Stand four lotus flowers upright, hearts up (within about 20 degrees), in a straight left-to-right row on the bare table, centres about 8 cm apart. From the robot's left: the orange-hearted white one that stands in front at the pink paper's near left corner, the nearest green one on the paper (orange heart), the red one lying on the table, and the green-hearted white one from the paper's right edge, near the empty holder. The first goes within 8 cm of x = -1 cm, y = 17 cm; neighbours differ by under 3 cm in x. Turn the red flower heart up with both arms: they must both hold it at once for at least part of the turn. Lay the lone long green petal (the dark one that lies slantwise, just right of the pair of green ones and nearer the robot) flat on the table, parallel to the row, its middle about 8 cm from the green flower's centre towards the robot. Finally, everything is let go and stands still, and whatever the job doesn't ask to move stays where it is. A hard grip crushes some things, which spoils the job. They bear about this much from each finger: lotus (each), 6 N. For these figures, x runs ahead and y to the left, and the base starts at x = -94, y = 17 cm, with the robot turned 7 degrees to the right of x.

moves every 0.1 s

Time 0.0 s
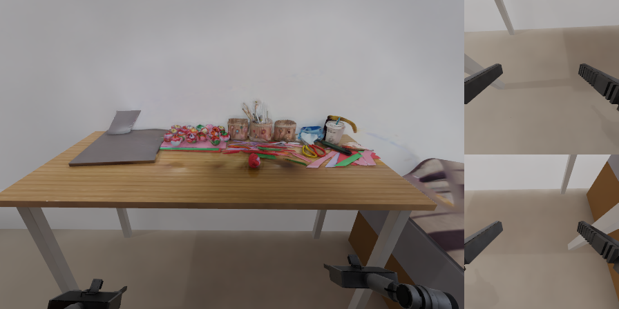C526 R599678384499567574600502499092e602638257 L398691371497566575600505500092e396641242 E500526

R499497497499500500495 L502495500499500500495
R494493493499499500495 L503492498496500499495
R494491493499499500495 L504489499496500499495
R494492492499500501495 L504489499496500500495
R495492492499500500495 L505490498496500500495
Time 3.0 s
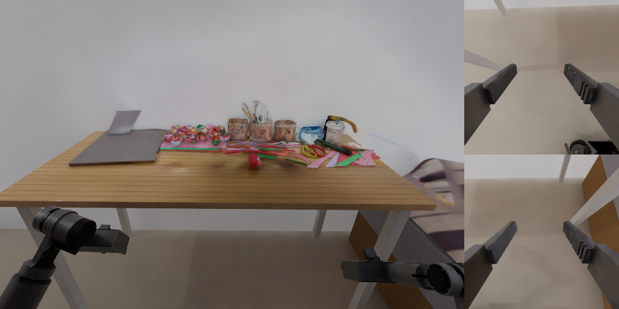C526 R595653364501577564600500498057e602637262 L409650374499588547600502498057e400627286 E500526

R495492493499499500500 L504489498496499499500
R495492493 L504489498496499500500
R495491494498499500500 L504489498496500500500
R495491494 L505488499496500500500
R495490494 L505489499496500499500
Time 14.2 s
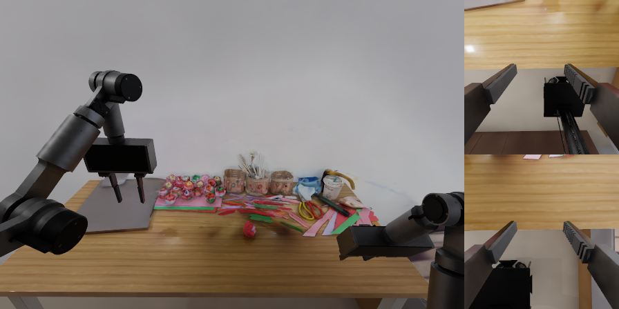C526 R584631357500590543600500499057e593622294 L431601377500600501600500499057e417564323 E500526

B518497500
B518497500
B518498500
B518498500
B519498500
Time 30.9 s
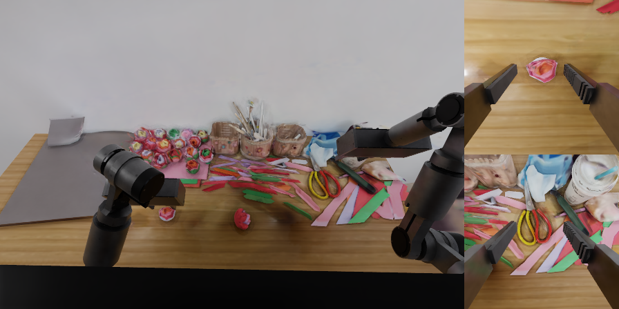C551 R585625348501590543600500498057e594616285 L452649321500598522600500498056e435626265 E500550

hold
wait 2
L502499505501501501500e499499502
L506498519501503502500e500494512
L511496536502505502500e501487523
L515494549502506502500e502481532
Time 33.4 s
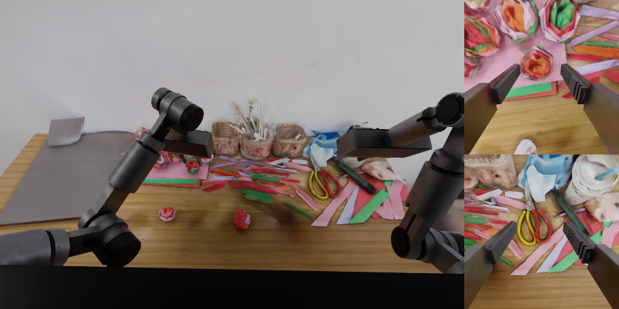C551 R585625348501590543600500498057e594616285 L469650362505597522598500480049e437607291 E500550

L501513503
L500512503
L500511503
L501511502
L501507502
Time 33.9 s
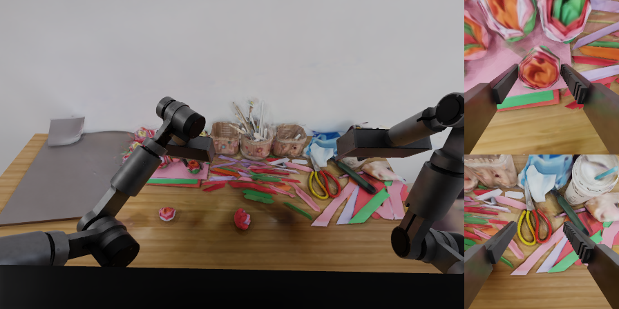C551 R585625348501590543600500498057e594616285 L469657363505597522598500480049e436609290 E500550

L500502501500500500495
L500501500500500500495
L500500500500500500495
L500499500500500500495
L500500500500500500495
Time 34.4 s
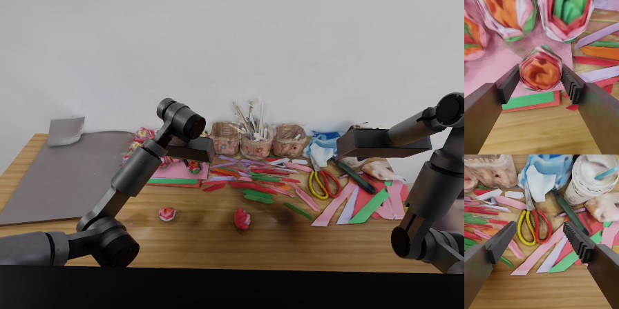C551 R585625348501590543600500498057e594616285 L469657364505597522598500480041e436609290 E500550

L500500500500500500495
L501499500500500500495
L500499500500500500495
L500499500500500500495
hold
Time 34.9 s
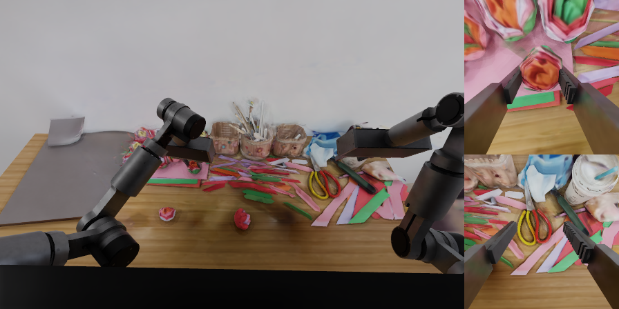C551 R585625348501590543600500498057e594616285 L469657364505597522598500481036e436609290 E500550

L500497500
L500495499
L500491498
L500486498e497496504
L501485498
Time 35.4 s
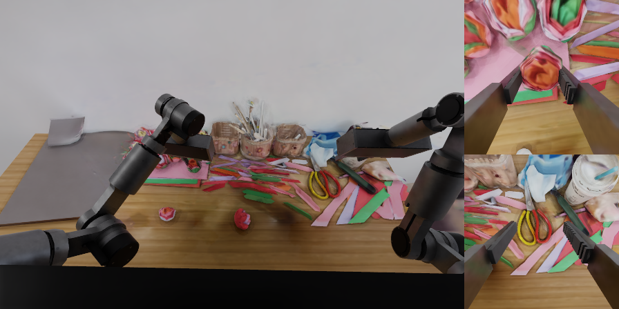C551 R585625348501590543600500498057e594616285 L469654363505598522598499481036e436608291 E500550

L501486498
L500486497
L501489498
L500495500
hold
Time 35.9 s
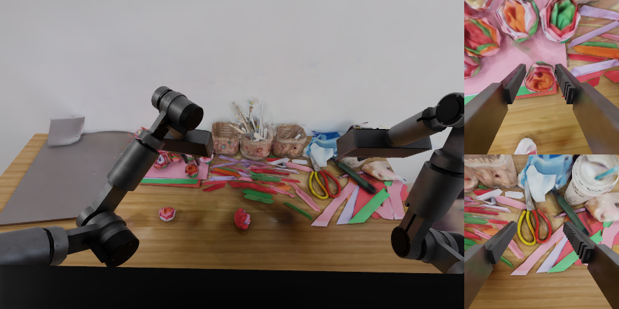C551 R585625348501590543600500498057e594616285 L468649362504597522598500481035e436607291 E500550

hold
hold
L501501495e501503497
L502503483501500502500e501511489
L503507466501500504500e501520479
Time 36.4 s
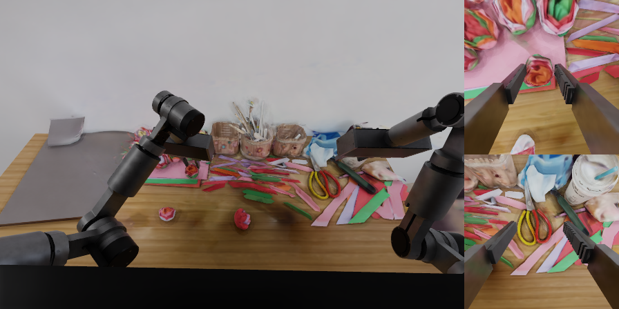C551 R585625348501590543600500498057e594616285 L469650357503597523598502481034e436610288 E500550

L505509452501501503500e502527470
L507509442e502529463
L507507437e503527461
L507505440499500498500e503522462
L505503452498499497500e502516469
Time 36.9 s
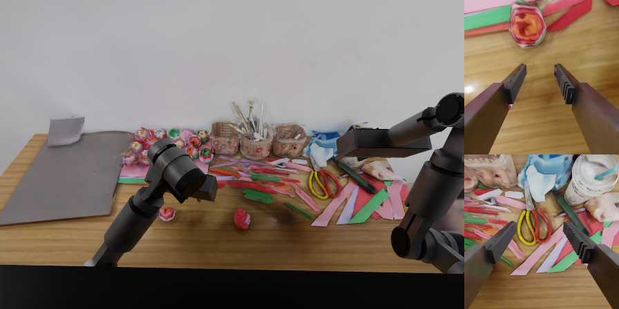C551 R585625348501590543600500498057e594616285 L472653328503597523598502480034e437623271 E500550

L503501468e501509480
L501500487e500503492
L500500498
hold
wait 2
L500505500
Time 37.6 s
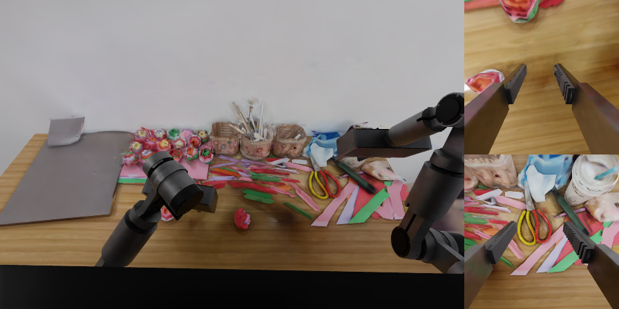C551 R585625348501590543600500498057e594616285 L473653322504597522598501480034e437625267 E500550

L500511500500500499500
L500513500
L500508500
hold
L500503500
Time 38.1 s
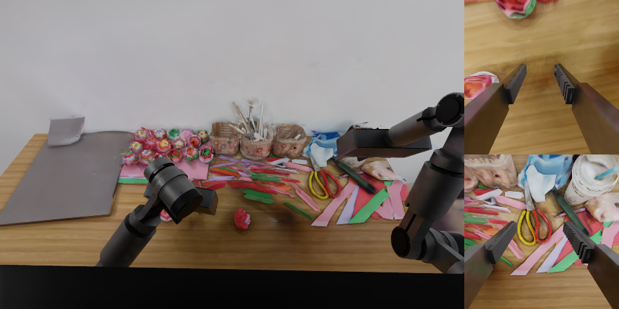C551 R585625348501590543600500498057e594616285 L473657322505597523598500481034e435626265 E500550

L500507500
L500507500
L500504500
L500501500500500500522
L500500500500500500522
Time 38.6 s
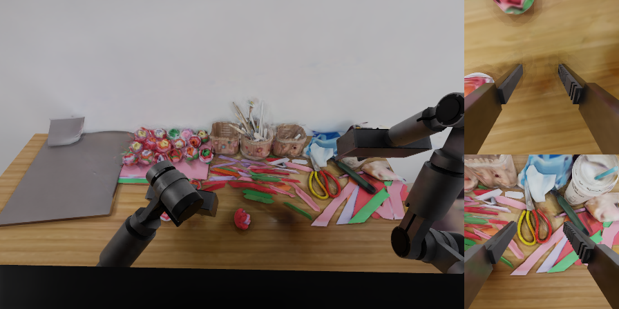C551 R585625348501590543600500498057e594616285 L473660322505597523598500480049e435627264 E500550

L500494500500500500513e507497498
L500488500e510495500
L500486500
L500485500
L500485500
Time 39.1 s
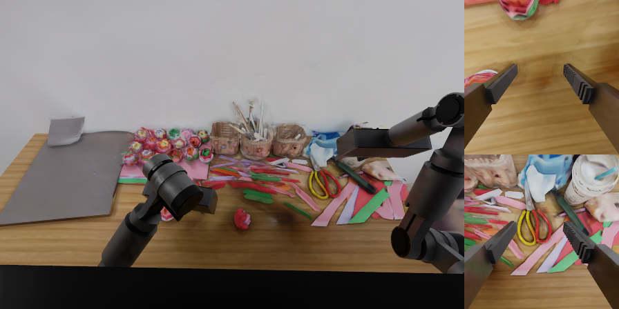C551 R585625348501590543600500498057e594616285 L473654322504597522598500481055e438625265 E500550

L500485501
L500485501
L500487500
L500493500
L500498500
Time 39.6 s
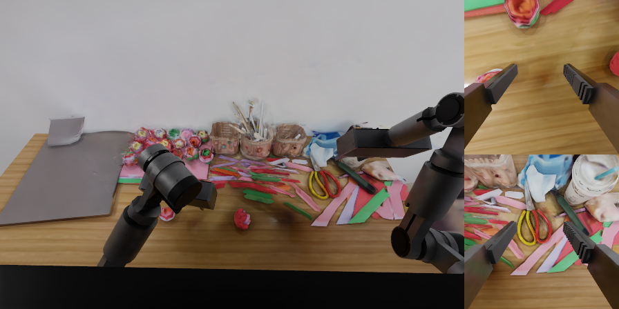C551 R585625348501590543600500498057e594616285 L473649322504597522598500481055e440623268 E500550

hold
hold
L498499513e499495508
L494496539500498501500e497486526
L492493557500497501500e496478537
L494492548501497500500e497480530
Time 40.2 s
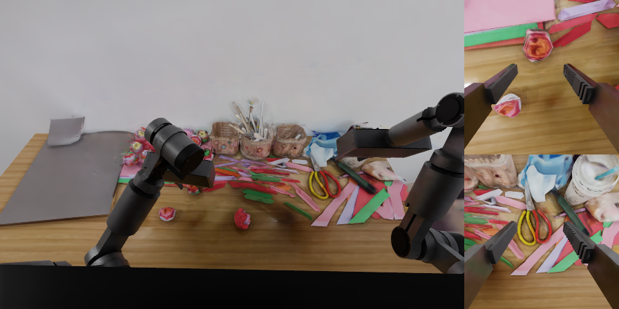C551 R585625348501590543600500498057e594616285 L470647338503597522599501484055e439618277 E500550

L497494521e498491513
L499498504
hold
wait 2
L501502501502496499496
L501504502504492499500
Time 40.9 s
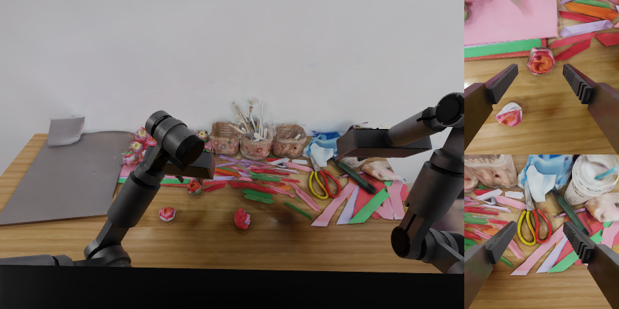C551 R585625348501590543600500498057e594616285 L470647342503597525599500489054e439617279 E500550

L501507502506489500500
L501509503508487500500
L501511502506490500500
L501510502503494500500
L500509502502496500500e493504499
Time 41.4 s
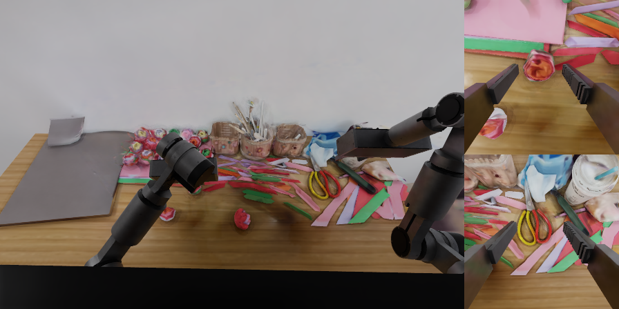C551 R585625348501590543600500498057e594616285 L471652343498594534600499506053e439621273 E500550

L500508502502497500500e492503500
L500507502502497500500
L500506501502497500500
L500506501
L500505501500499500500
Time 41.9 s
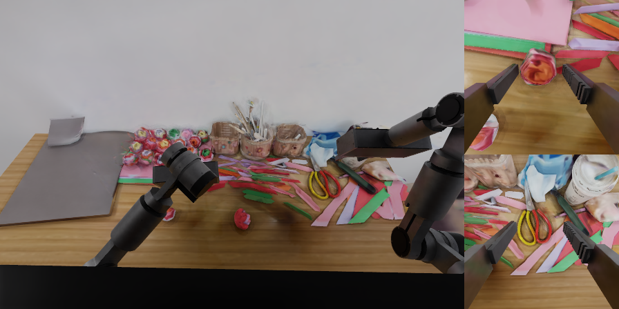C551 R585625348501590543600500498057e594616285 L471655344497593537599499510053e437622272 E500550

L500504501
L500504501
L500504501
L500504501
L499504501
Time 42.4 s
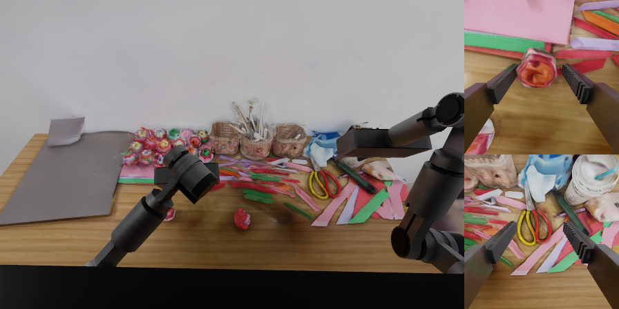C551 R585625348501590543600500498057e594616285 L471658344497593537599499511053e436623271 E500550

L499503501
L500503501
L500504501
L500504501
L500504501501499500500
